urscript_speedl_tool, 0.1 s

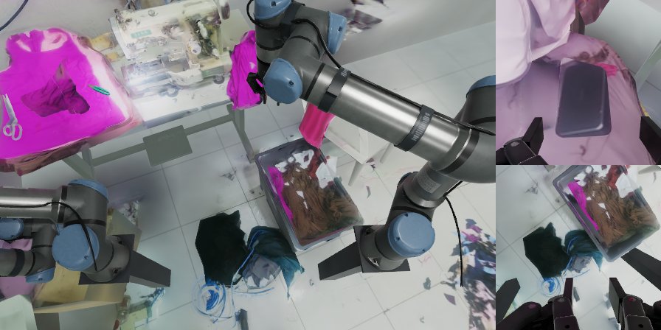R 76 690 553, 8 100 -2, 97 -9 -22, 35. L -892 1187 307, -46 85 25, 49 1 87, 86. Camera 1049, 1 90 44, 100 -1 0

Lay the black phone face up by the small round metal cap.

speedl(in_tool([0.000, 0.000, 0.000, 0.00, 0.00, 0.00]), a=5) # right
rq_move(154) # right
speedl(in_tool([-0.019, -0.004, 0.005, 0.00, 0.00, 0.00]), a=5) # left
rq_move(4) # left
